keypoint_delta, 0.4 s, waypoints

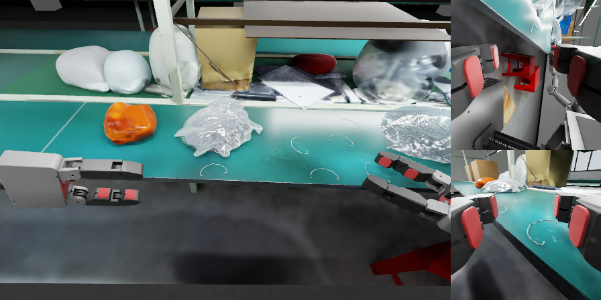R 472 526 420, -75 5 66, 66 1 75, 106. L -259 523 358, 93 33 19, 33 -94 1, 106. Base. Head 0 46. Camera 570, 0 72 69, 100 0 0

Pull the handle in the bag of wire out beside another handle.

R507512497500496498499496499 L500500500
